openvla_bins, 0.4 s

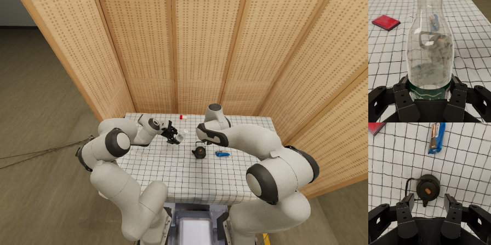R 161 119 1098, -1 62 79, 13 78 -61, 50. L -43 124 1198, 75 47 47, -11 78 -61, 57. Camera 1153, 0 -62 -79

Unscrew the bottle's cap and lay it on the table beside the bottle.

95 114 112 128 124 121 150 133 145 118 121 171 92 52
